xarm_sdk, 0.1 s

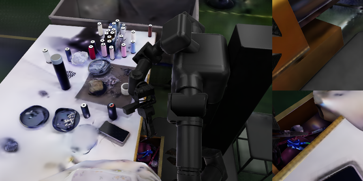R 136 149 252, -24 45 -86, 61 -62 -50, 14. L 17 186 117, 63 -40 -67, -36 61 -71, 30. Camera 114 755 1325, 10 -64 -76, -99 -16 0
right.set_servo_cartesian([136.5, 149.4, 252.5, -149.9, -7.4, 40.4])
right.set_gripper_position(112)
left.set_servo_cartesian([17.1, 185.5, 117.2, -133.4, 13.8, -135.5])
left.set_gripper_position(235)

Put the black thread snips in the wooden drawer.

right.set_servo_cartesian([132.3, 161.9, 220.5, -155.6, -6.5, 39.1])
right.set_gripper_position(0)
left.set_servo_cartesian([17.1, 185.3, 117.3, -133.5, 13.8, -135.5])
left.set_gripper_position(237)
